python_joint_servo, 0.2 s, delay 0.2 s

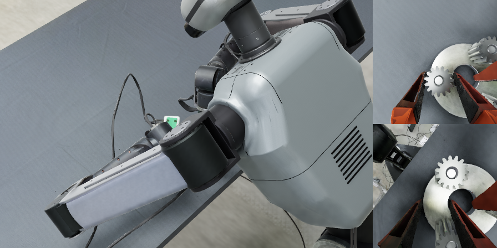R joints 2 155 -47 -30 -81 -20, 182 -25 19, -23 31 -92, 81 59 -1, 44. L joints 5 148 -41 69 83 -49, 253 40 17, 29 -41 -86, -80 -60 1, 49. Camera -390 706 1218, 43 -49 -76, -75 -66 0
right.servo_j([0.043, 2.709, -0.826, -0.530, -1.418, -0.354])
right.gripper.move(0.044)
left.servo_j([0.093, 2.591, -0.707, 1.207, 1.442, -0.847])
left.gripper.move(0.049)

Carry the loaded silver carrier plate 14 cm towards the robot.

right.servo_j([0.035, 2.696, -0.832, -0.544, -1.402, -0.376])
right.gripper.move(0.000)
left.servo_j([0.114, 2.587, -0.713, 1.249, 1.427, -0.836])
left.gripper.move(0.006)
